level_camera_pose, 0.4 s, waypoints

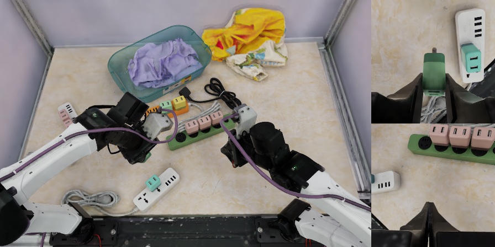R 75 797 371, -59 52 61, 79 26 55, 0. L -170 814 366, 32 92 21, 55 0 -83, 26. Camera 951, -4 87 50, 100 5 0
R519699343441552561579526555000 L458703342532592521555500417026

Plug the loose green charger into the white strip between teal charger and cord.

L454702321495600495567500425000
